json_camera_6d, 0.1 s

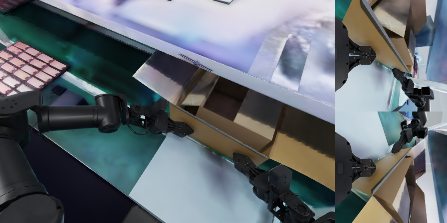R 263 176 673, -34 -38 86, 91 -36 20, 0. L 92 85 732, 87 28 40, -4 86 -51, 0. Camera 758, 0 -54 -84
{"right": {"position": [0.263, 0.176, 0.673], "rotation": [-0.235, -0.848, -0.474, 0.910, -0.364, 0.199], "gripper": 0.000}, "left": {"position": [0.092, 0.085, 0.732], "rotation": [0.490, -0.430, -0.758, -0.042, 0.857, -0.513], "gripper": 0.000}}

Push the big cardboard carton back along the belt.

{"right": {"position": [0.261, 0.179, 0.665], "rotation": [-0.234, -0.849, -0.474, 0.910, -0.363, 0.199], "gripper": 0.000}, "left": {"position": [0.087, 0.087, 0.724], "rotation": [0.488, -0.430, -0.759, -0.042, 0.857, -0.513], "gripper": 0.000}}
